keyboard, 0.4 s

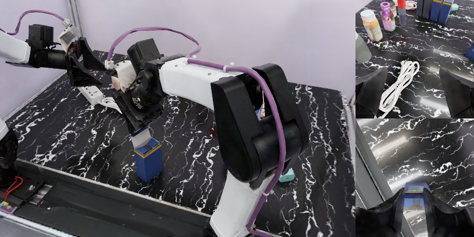R -107 493 587, -48 76 44, 68 1 73, 30. L -238 474 813, 100 10 -1, -1 -3 -100, 86. Camera 651, 0 63 78, 100 0 0

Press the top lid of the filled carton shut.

R> d26 f25 s25 i3 e1 j3 x1
